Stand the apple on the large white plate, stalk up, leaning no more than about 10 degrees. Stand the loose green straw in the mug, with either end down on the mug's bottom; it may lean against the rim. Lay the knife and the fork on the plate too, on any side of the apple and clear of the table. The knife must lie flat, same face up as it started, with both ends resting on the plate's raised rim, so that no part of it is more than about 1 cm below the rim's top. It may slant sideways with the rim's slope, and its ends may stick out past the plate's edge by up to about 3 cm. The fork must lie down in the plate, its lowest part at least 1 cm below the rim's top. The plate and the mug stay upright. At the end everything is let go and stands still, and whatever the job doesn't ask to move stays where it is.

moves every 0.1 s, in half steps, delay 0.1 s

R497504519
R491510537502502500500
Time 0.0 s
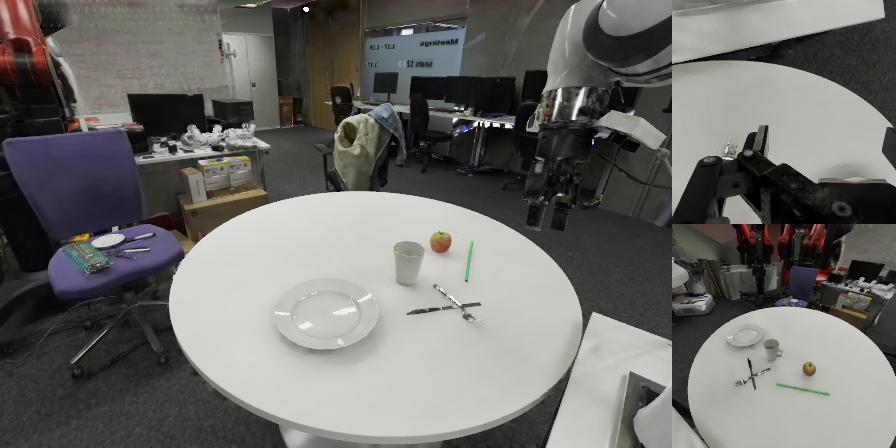C526 R582566365488595470418473449087e658476290

R484534574506504499493
R477554605509506496493
R477586628513508493486
R477608638514510488491
R478628640517512485483
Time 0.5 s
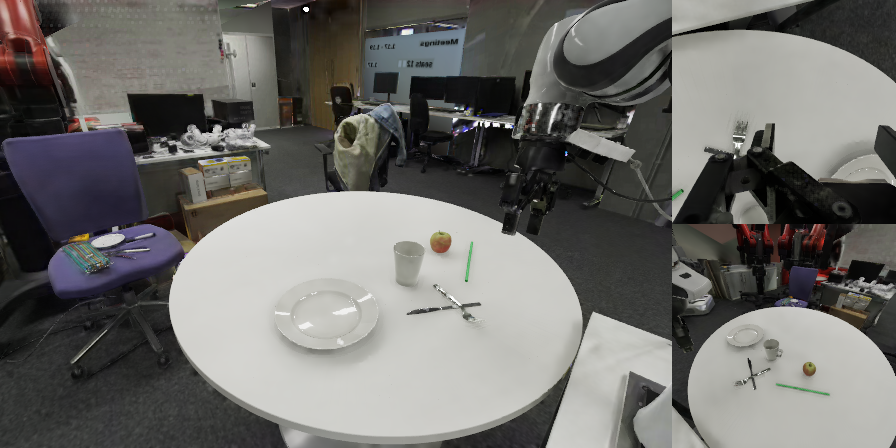C526 R579575378486596477415476452075e650471299

R479638637516512483490
R480644633518512481484
R480646631518514481491
R478648625518516481486
R475650620516516481493
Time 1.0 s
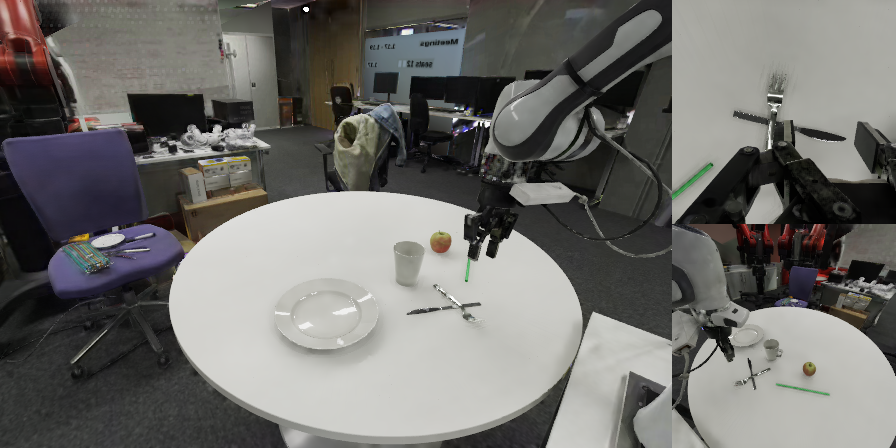C526 R576600400492599490410488458051e628466323

R473642606514514484492
R473634596511514487500
R472616577508512492500
R473598565507510494500
R477572549504506499500
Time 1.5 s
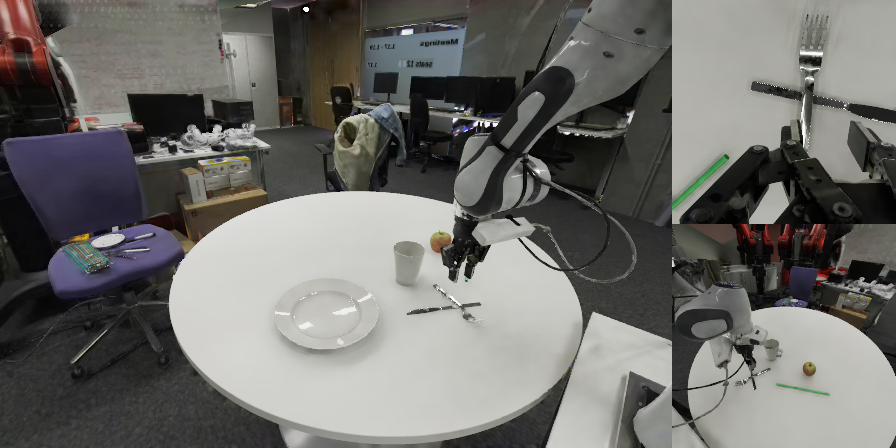C526 R574624416500600498407500464042e607473346

R480552536502506501500
R484528527
R489512521
R492502517
R491498515
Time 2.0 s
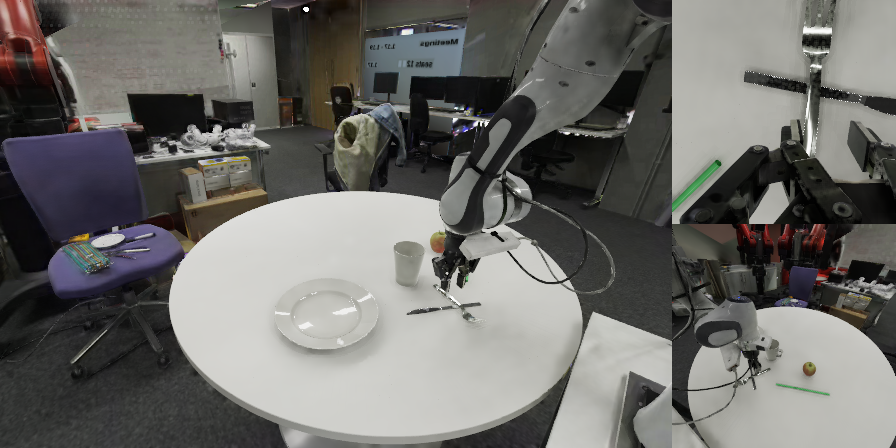C526 R572633420502600499406501467042e600478354

R494498510
R495500505
R499502502
hold
hold
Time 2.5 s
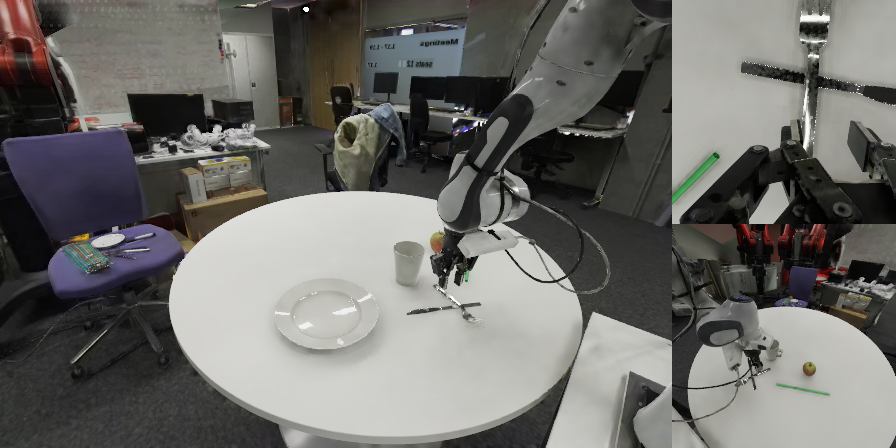C526 R571633421500600500406500467042e600479355

hold
hold
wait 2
R501518510
R501536520500502500500
R502552522
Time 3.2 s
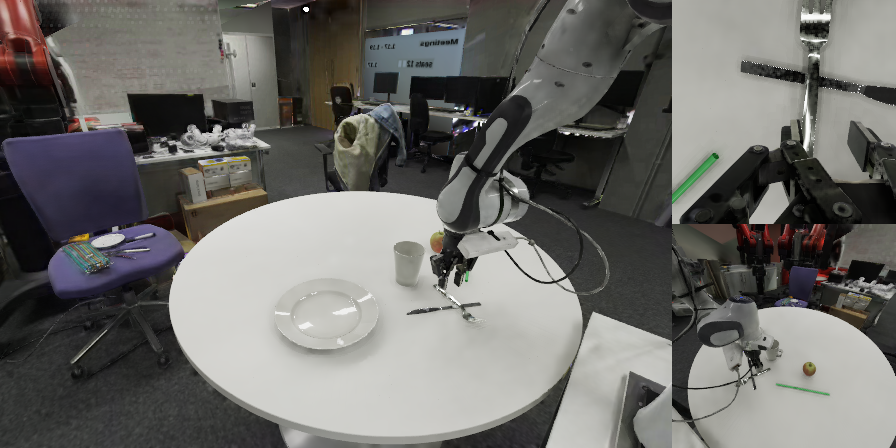C526 R571633422500600500406500467042e599480356

R502562522
R500554515
R498542509
R497526505
R498516500
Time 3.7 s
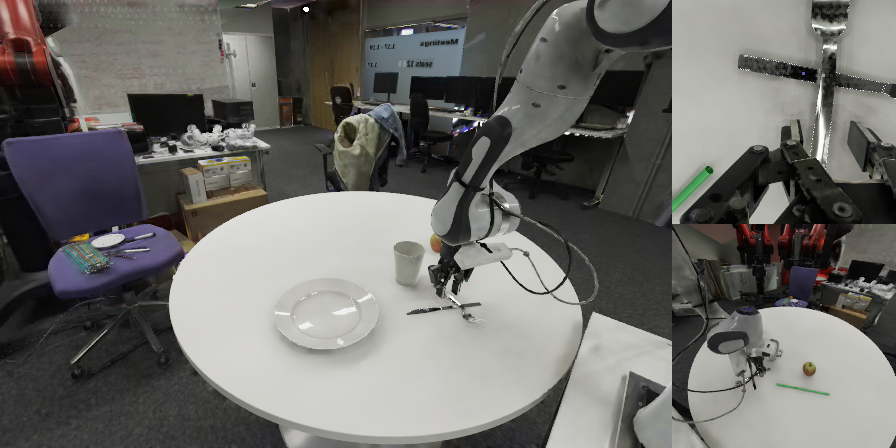C526 R572642424500600500405500468042e596485362

R498510500
R500508498
R500508500
R502510500
R502512500
R502514500
R502514500
R502514500
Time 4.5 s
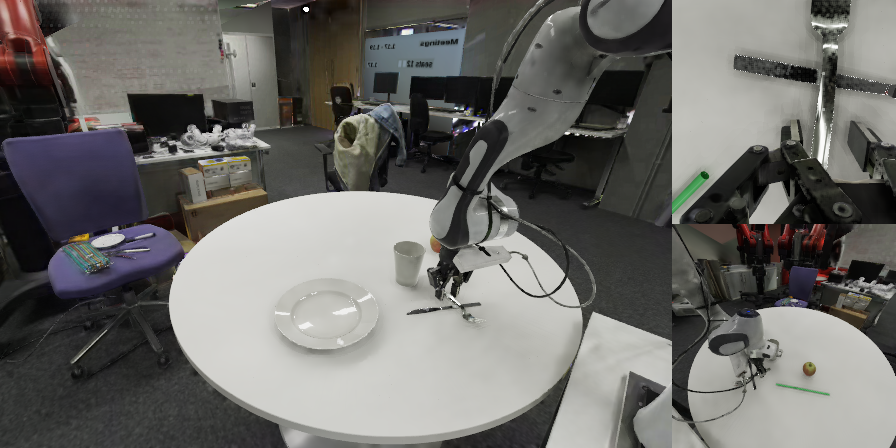C526 R572644424500600500405500468042e595486363

R501514498
R501514498
R501514498
R501514498
R501514498
R501514498
R501510498500500498460
R501506498500500498460
R501508498500500498461
R502504491500500498471e492504502
R499504490500498498482
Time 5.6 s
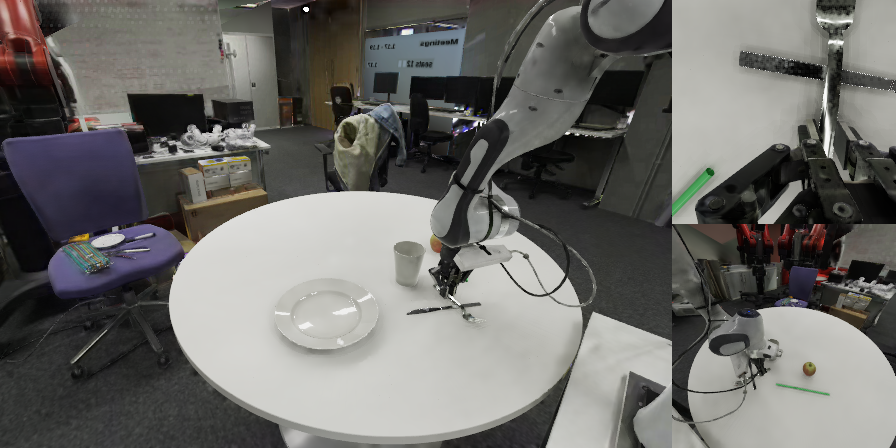C526 R572644425499600500405500469016e596486364

R499504490500498498486
R499504490500498498486
R499504490500500498486
R499504490
R499504490
R501504489
R502504491
R504504491
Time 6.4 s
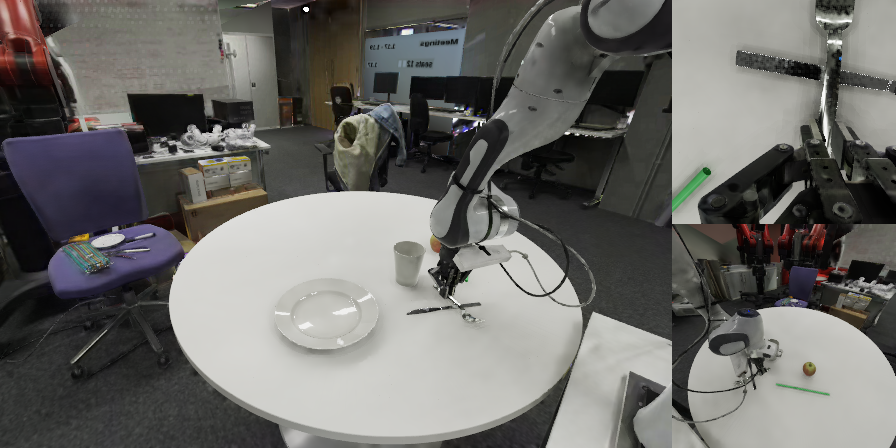C526 R572643425499600500405500468014e595486363

R504504493
R504504493
R504504493
R504504493
R505504495
R504482493
R503458489
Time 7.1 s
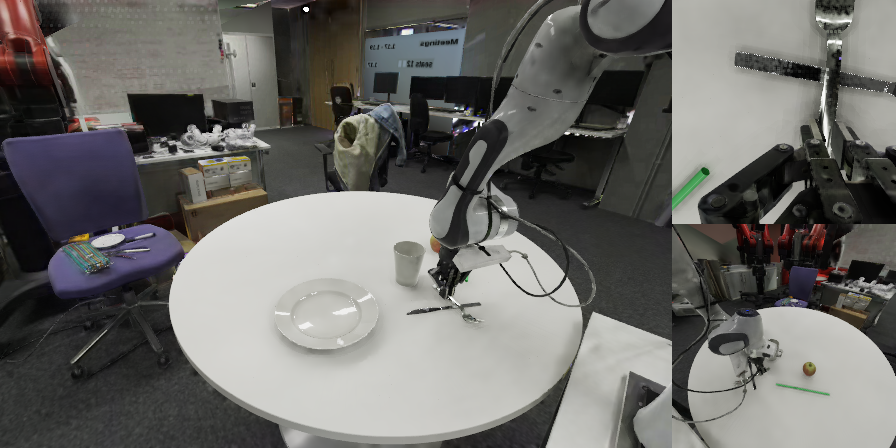C526 R571644425500600500405500468014e595486362

R490424468500516500490
R473390449500528500490
R433382422500556502490
R408388406503574503490
R426416420503560503490
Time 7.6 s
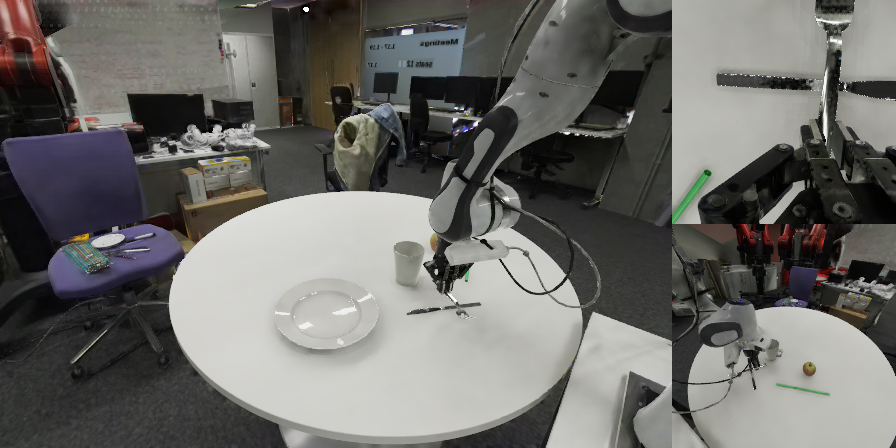C526 R566635419501600502401501485014e594481354

R423440425502570501490
R424456437502580500490
R444466457501566498490
R426470459501572498490
R410474463503584497490
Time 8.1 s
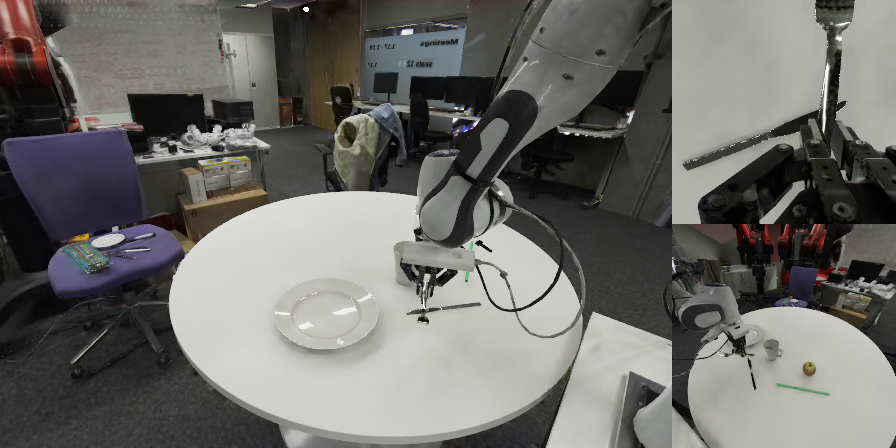C526 R549628405501600504404499530014e592476342

R389478469503598495490
R371486471504604493490
R359502482504602491490
R352514493504600491490
R360530509504586491490
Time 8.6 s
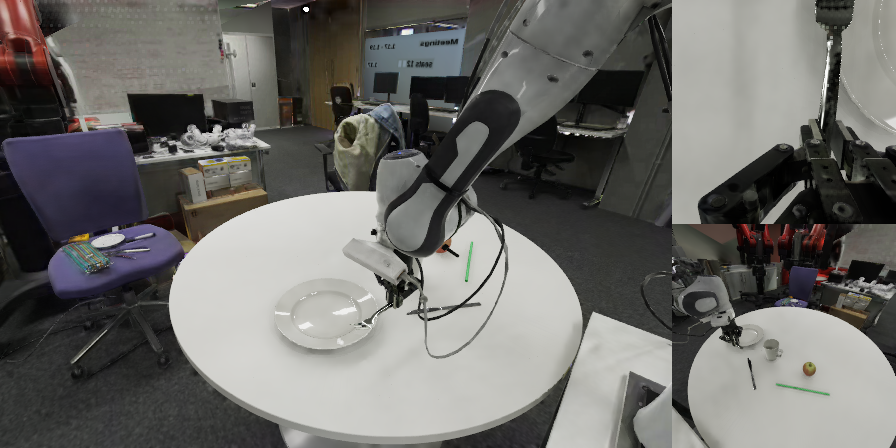C526 R527626395504600504439499579014e583479335

R372540522504570491490
R401548533502546491490
R427552537500526494490
R453542533499514496490
R469532524497510497490
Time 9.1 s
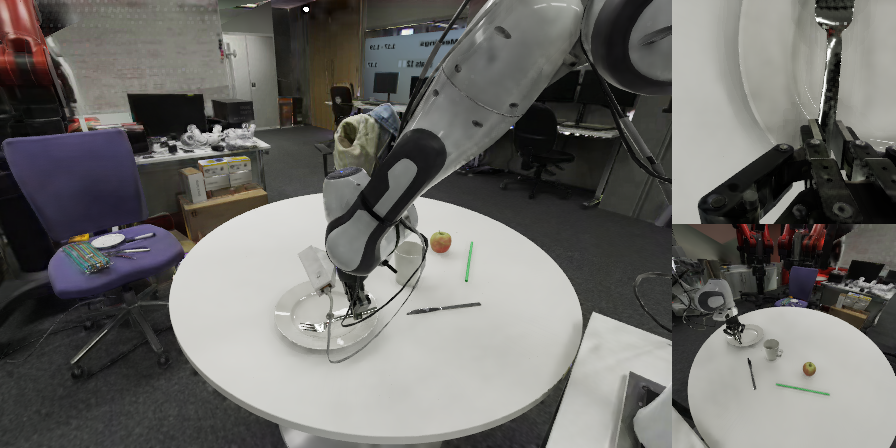C526 R508635396509599505468498595014e568492333

R479518516496508499490
R485508512494506500490
R489504507494506500490
R493504506494504500490
R495504505494504500490
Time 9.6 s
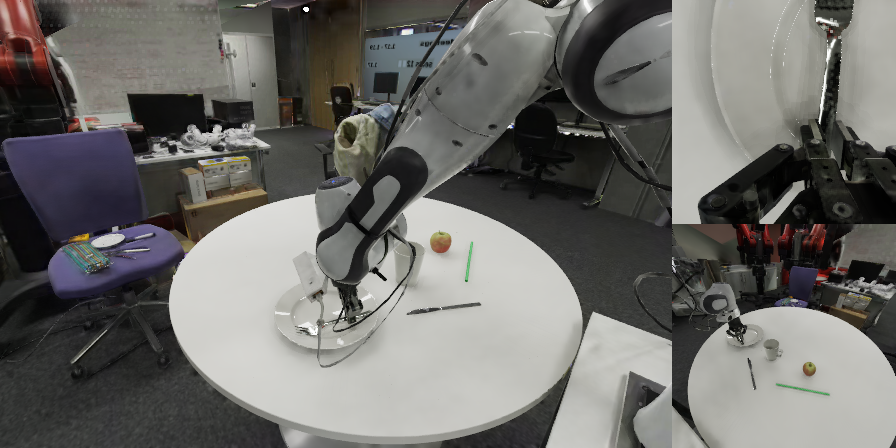C526 R505638398509599506470497595014e564496333

R495504505494504500490
R495504505494504500490
R495504505494504500490
R497502505496504499490
R499502502
hold
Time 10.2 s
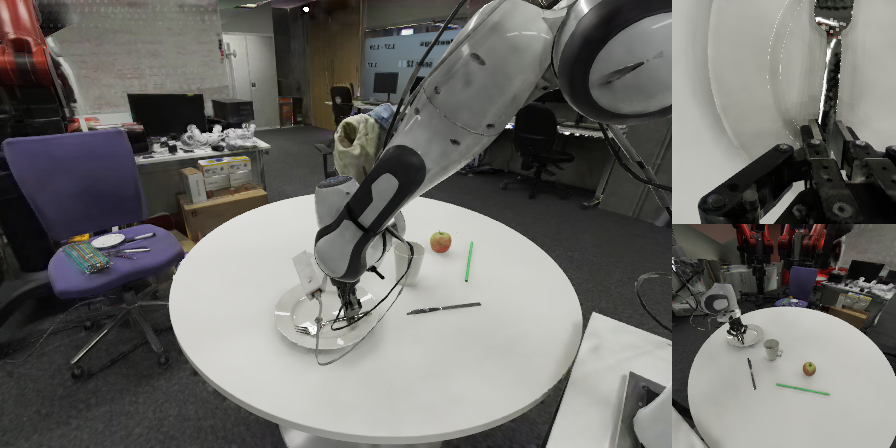C526 R505638399509599505471498596014e564497334

hold
hold
hold
hold
hold
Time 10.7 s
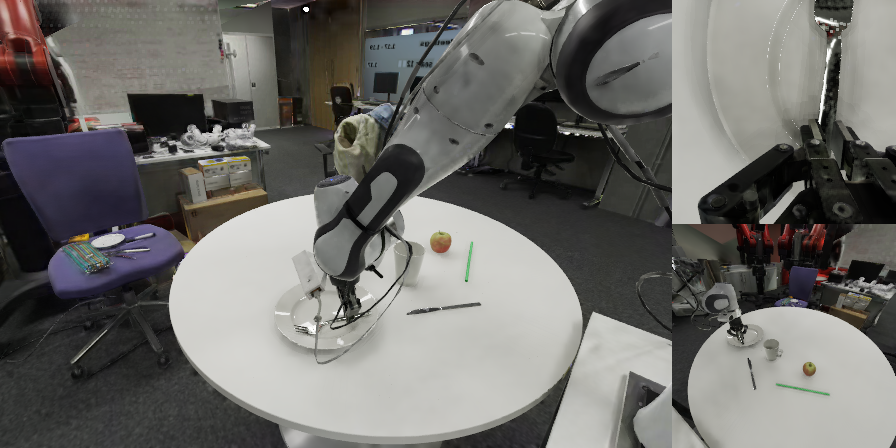C526 R505638399510599504471499596014e564497335

hold
hold
R500496502500500498517
R502490501500500498517
R502486501500500498517
R499480502500500500508
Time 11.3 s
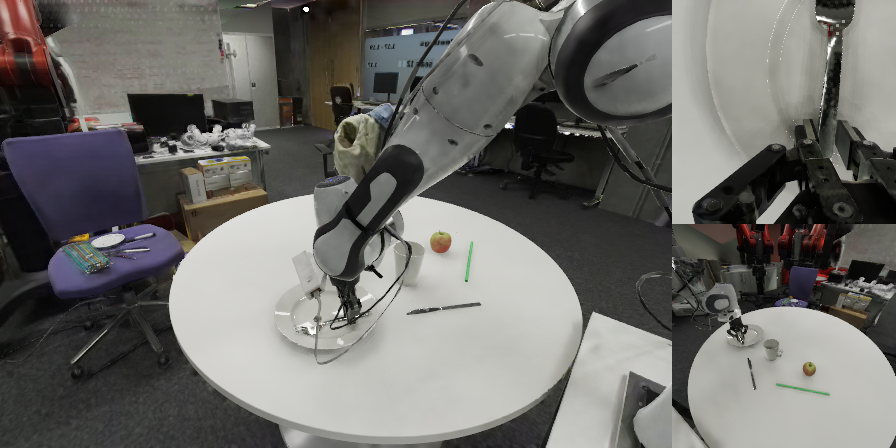C526 R505639399510599503472500596027e564497335

R508460506
R521442509
R567424518500502502500
R611410523499504504500
R659414525498506507500
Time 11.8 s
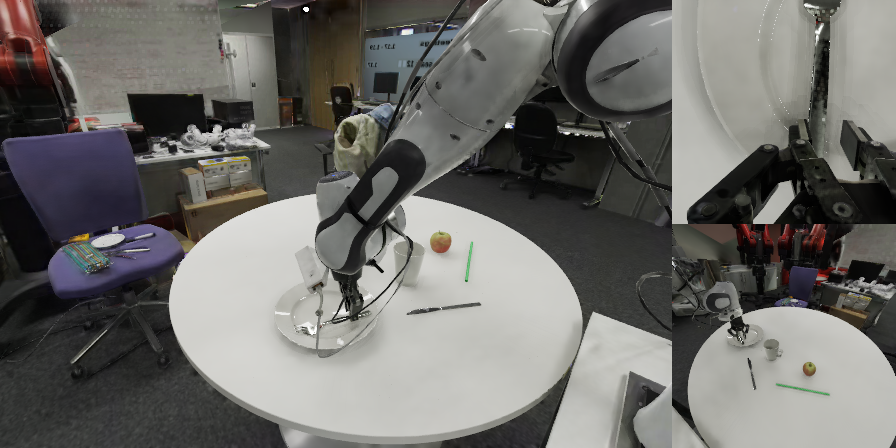C526 R508636402510599503474499597031e566495336

R690420524497506511500
R701438521496506516500
R706452515496506517500
R688468508496504517500
R668480503498504517500
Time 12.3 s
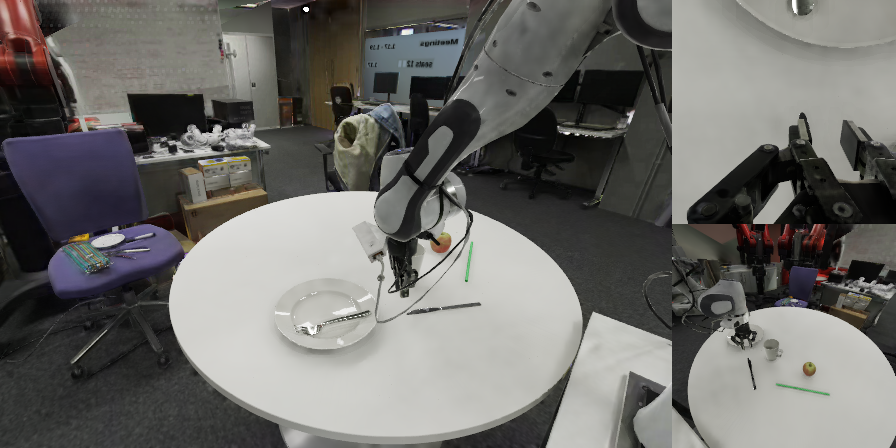C526 R541628412507600500483501598031e580483340

R629496496500502515500
R602508495501500512500
R562514490502496510500
R532516488502494510500
R510508489504494507500
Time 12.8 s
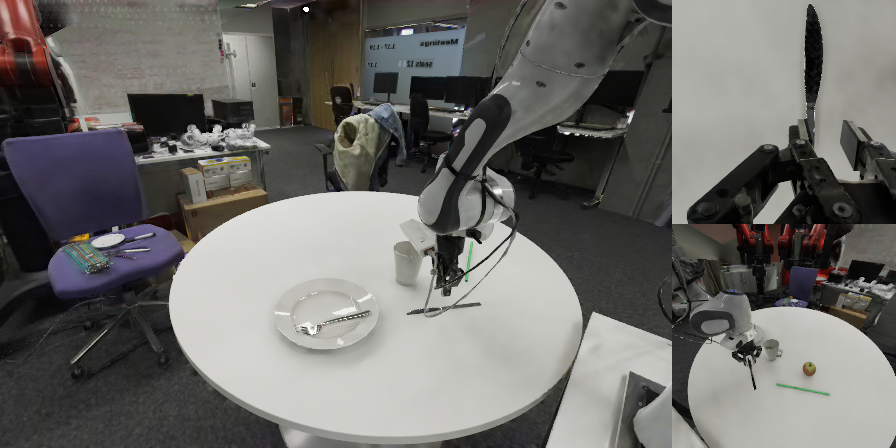C526 R565631414503600498487502599031e589479345

R502500491503494505500
R500496494505494505500
R501492496505494505500
R503492497505494503500
R505490497505494503500
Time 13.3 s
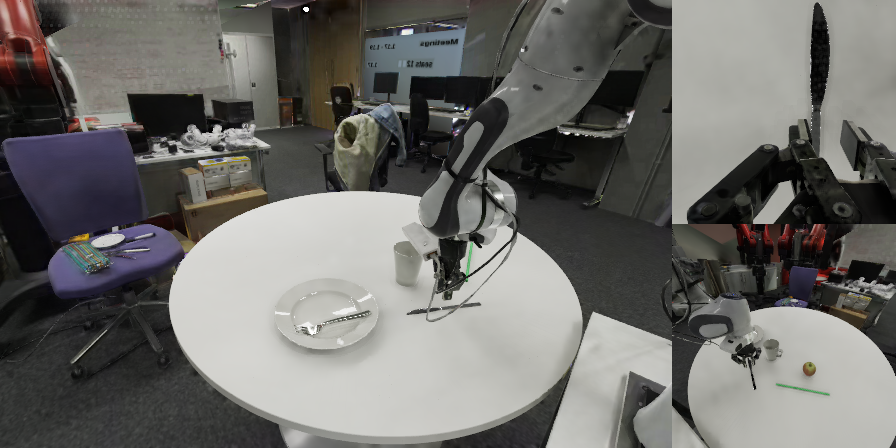C526 R565633413501600498486502599031e589479346

R505490495
R502490493
R500490494
R497490495
R497492495
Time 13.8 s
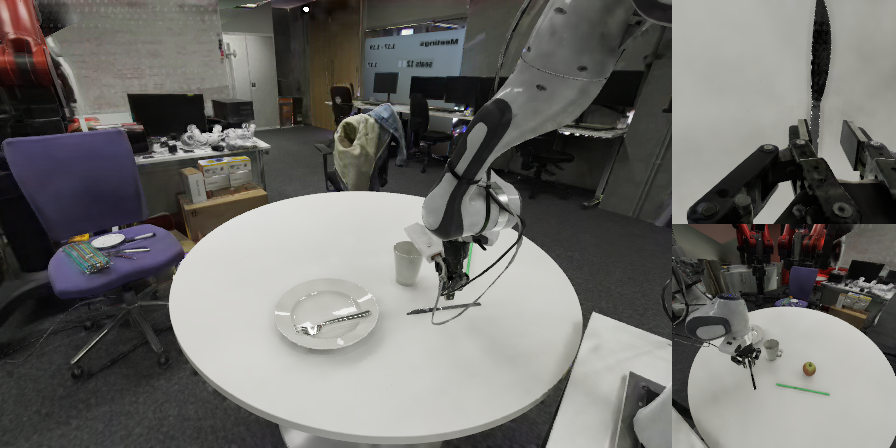C526 R566633413501600500484500599031e590479345

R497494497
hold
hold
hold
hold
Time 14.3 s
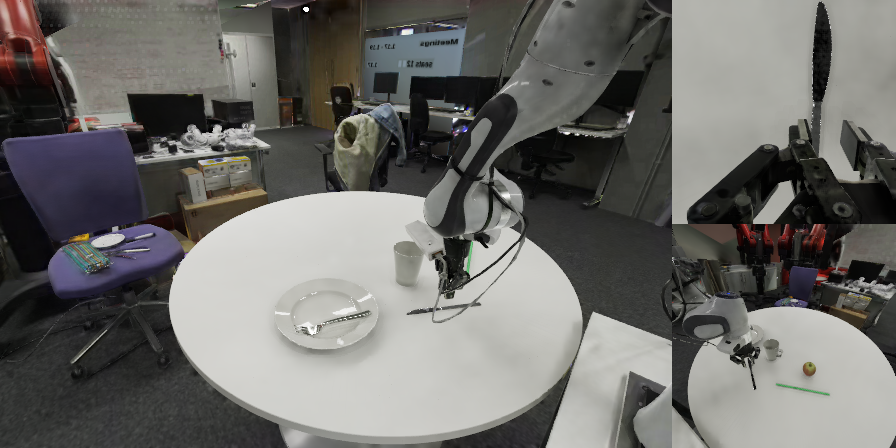C526 R565631412500600500484500599031e591478345

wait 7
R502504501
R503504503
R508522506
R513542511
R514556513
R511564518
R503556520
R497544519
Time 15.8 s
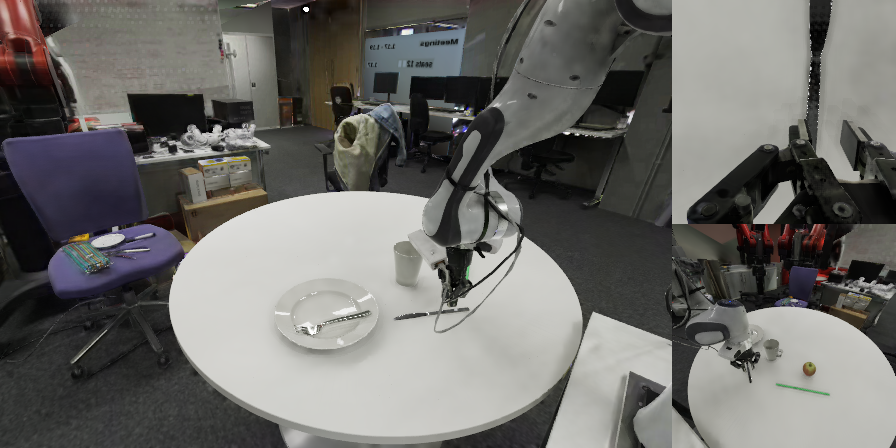C526 R568638412501600499485501599031e588481348

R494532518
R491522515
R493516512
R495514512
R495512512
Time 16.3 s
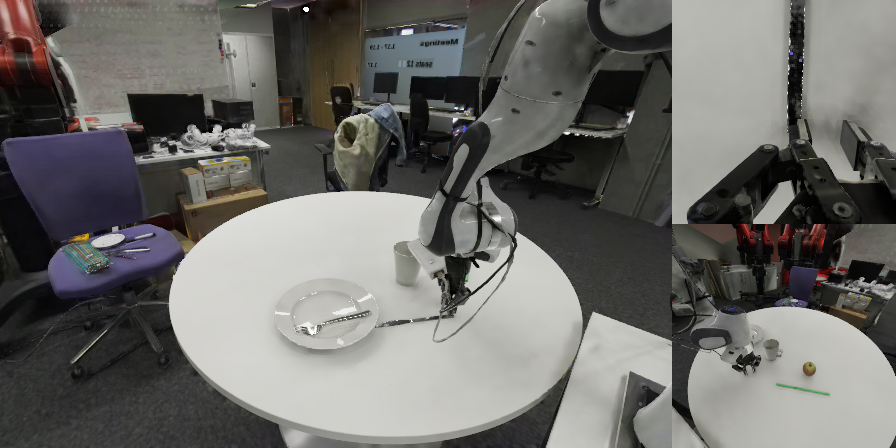C526 R568643412501600499484501599031e585484351

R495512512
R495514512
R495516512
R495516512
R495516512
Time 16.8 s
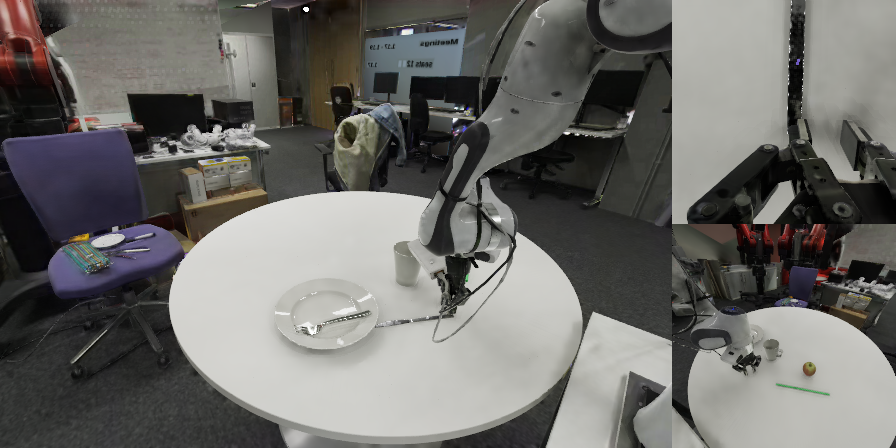C526 R568643412501600499484501599031e585484351

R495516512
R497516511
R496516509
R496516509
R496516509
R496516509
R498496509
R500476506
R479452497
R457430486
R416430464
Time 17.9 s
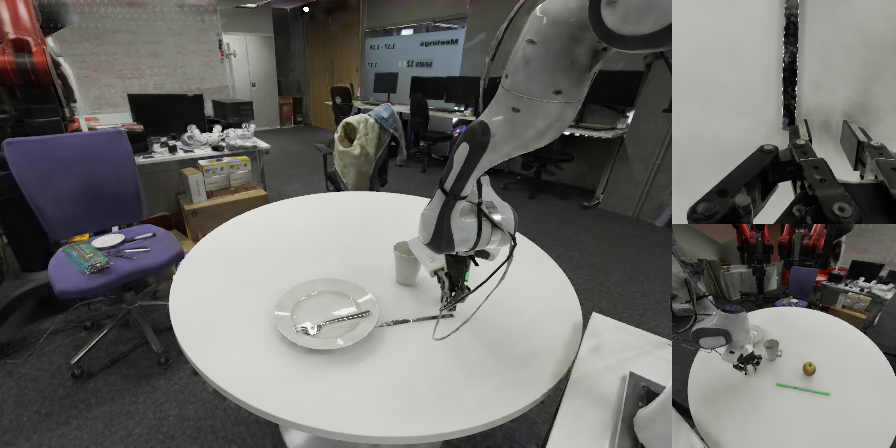C526 R568641414501600501484499599031e585484350

R389440444497504503500
R390460439497504503500
R400478447496504501500
R429490466
R450494484
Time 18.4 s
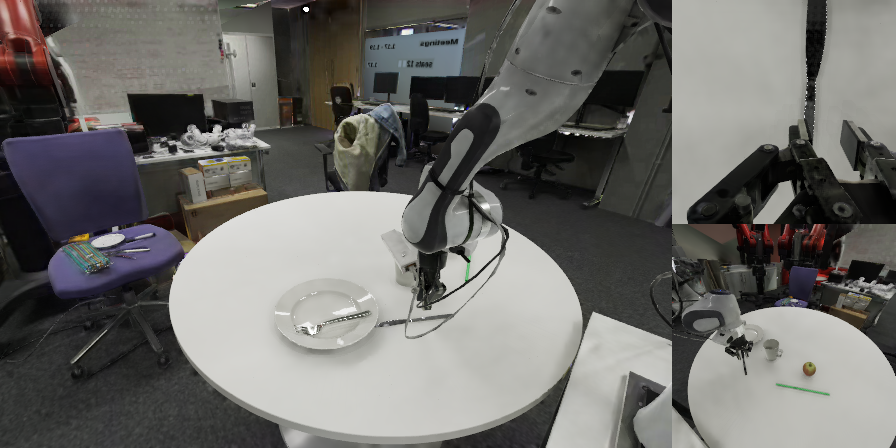C526 R548633404499600501484499599031e585480340

R474498496
R486500503
R493502506
R495502505
R495502505
R495502505
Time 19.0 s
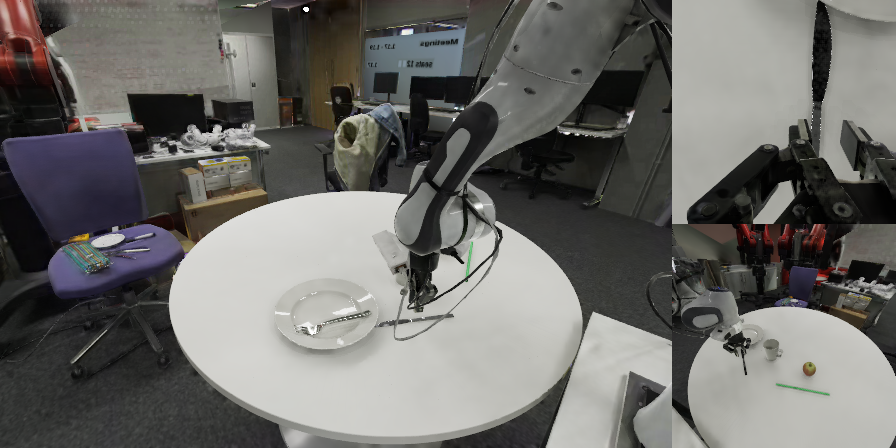C526 R544633402499600500484499599031e584480339

R496502507
R498502507
R501500506
hold
hold
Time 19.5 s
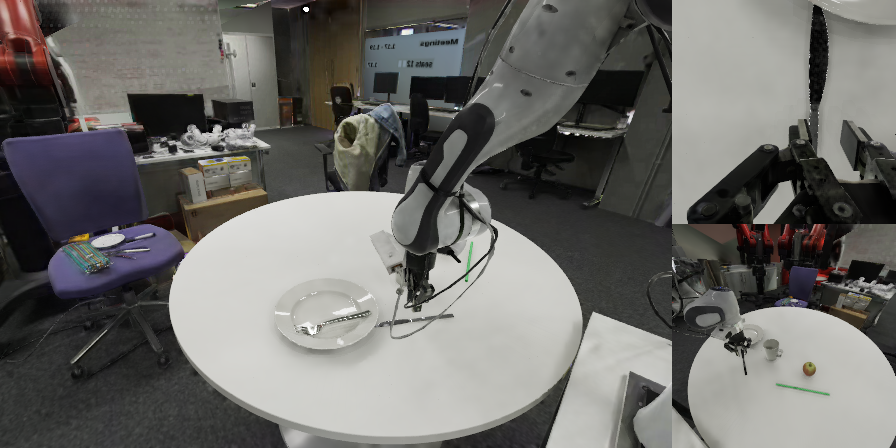C526 R543633403500600500485500599031e583481339

hold
hold
R499498496
R499498496
R499498496
R499498496
R499498496
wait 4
R506516500
R511534501
R513550503
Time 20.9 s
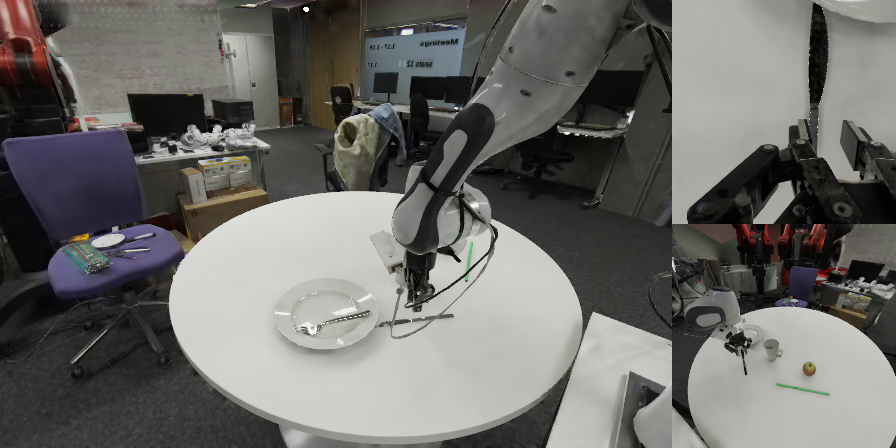C526 R544633403500600499485501599031e583481340

R514562507
R509556510
R503548514
R499536513504498501500
R497528513505498503500
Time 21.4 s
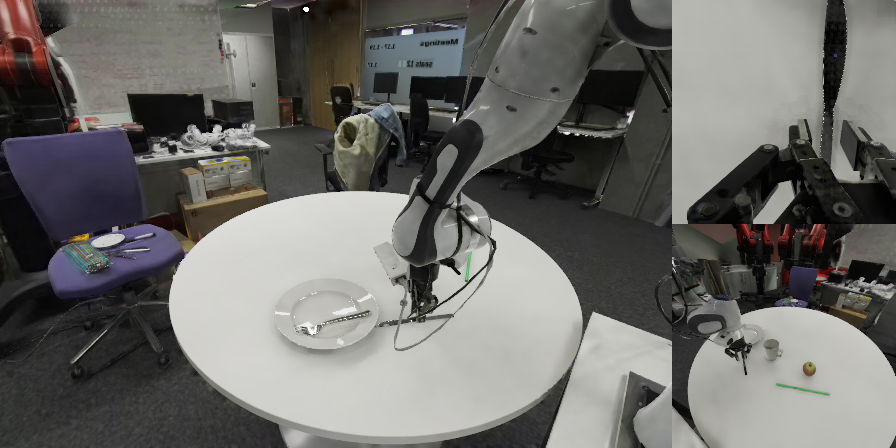C526 R546640401501600497486503599031e580484343

R497524513505498503500
R499522513505498503500
R500522515507498502500
R500522515506498500500
R500522515
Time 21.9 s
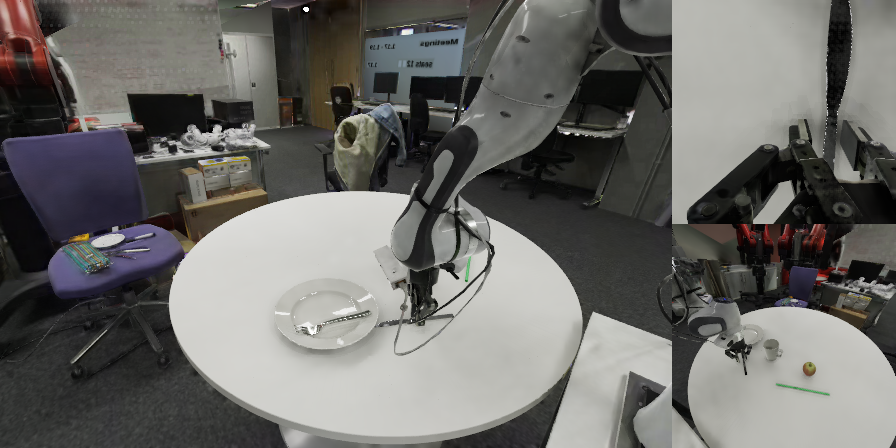C526 R546642401500600497486503599031e579485344

R500522515
R498518515
R498516515
R497514513
R497514513
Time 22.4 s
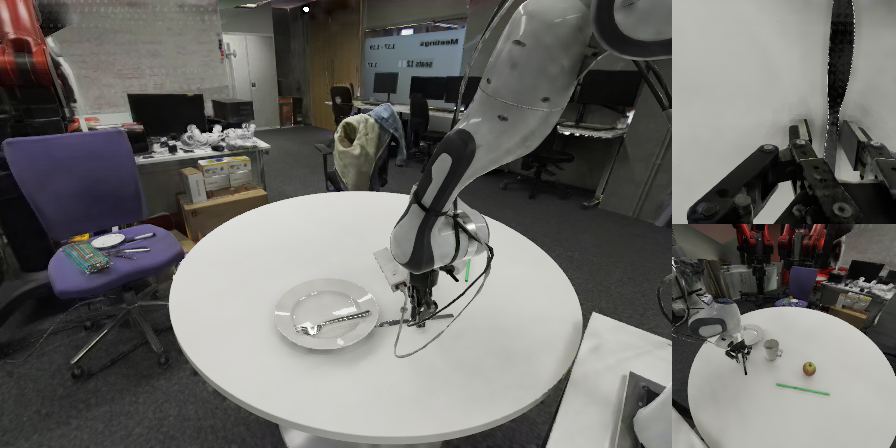C526 R546643401501600498485502599031e578486344

R499514511
R500512508
R500512506
R501512506
R501512506
R501510504502500500469
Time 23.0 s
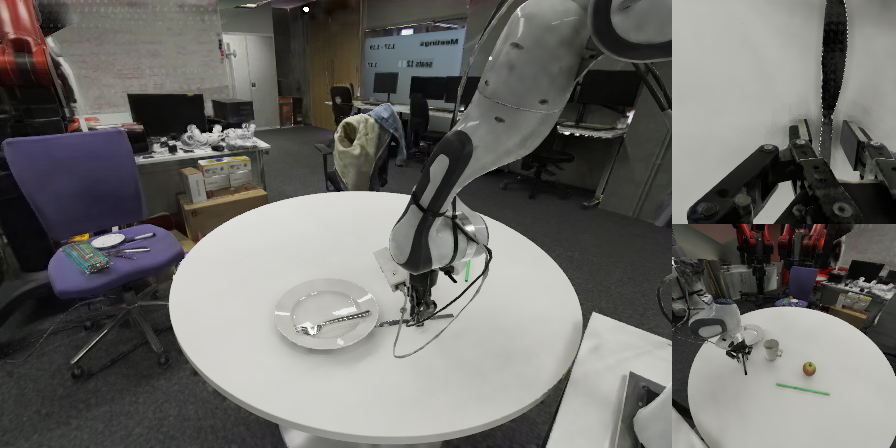C526 R546644402500600499485501599031e578486345

R501508504502500500469
R502508501500500500472
R504504499500500500483
R504502499500500498491
R504504499500500498491
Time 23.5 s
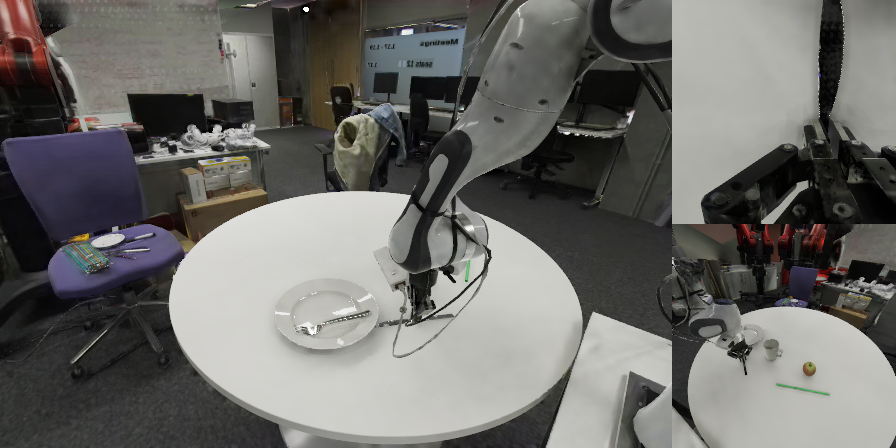C526 R546644403499600500485500599009e578486345

R504504499500500498491
R504504499
R504502499
R504504499
R516494498
R528486495
R547476492
R565464488
R558430485
R541396481
R491372488
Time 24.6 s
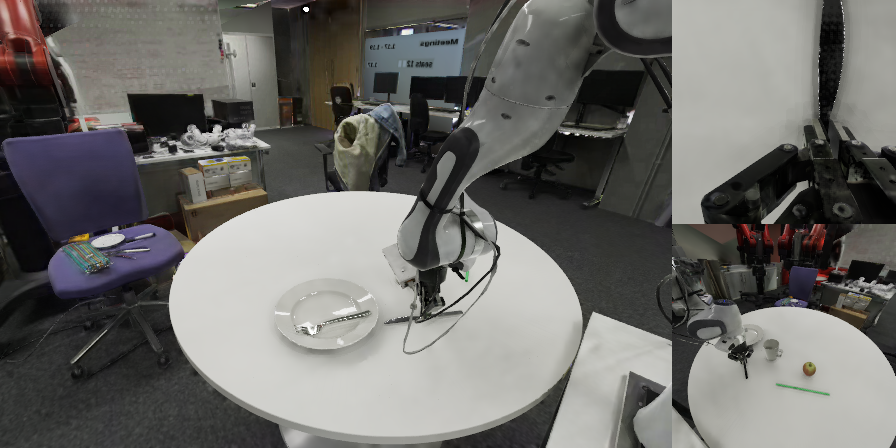C526 R552641405502600501485499599009e580484344

R447362487495498505491
R401374499495498505491
R372392514495498503491
R352418534496498499491
R345438548497496497491
